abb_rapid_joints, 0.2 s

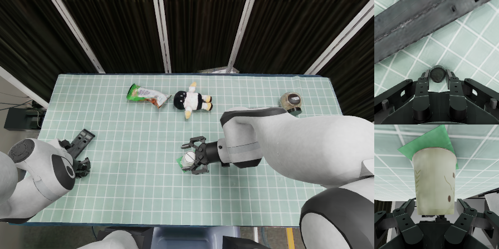R joints 4 20 15 -143 87 125 -25, 356 55 73, -15 86 -49, -99 -17 0, 75. L joints 27 5 10 -167 -7 172 -40, 254 459 22, 0 0 -100, 63 -77 0, 27. Camera 167 24 852, 39 4 -92, 12 -99 0
T_ROB_R: MoveAbsJ [4.2,20.2,14.6,-143.2,86.6,124.9,-24.6], vmax, fine, tool0;
T_ROB_R: g_MoveTo 75.5;
T_ROB_L: MoveAbsJ [27.1,5.1,10.2,-167.3,-6.6,172.1,-40.1], vmax, fine, tool0;
T_ROB_L: g_MoveTo 27.4;

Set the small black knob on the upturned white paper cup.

T_ROB_R: MoveAbsJ [4.0,19.7,14.5,-143.4,86.2,124.7,-24.4], vmax, fine, tool0;
T_ROB_R: g_MoveTo 85.0;
T_ROB_L: MoveAbsJ [26.6,4.0,11.1,-167.6,-5.3,171.4,-41.4], vmax, fine, tool0;
T_ROB_L: g_MoveTo 17.8;
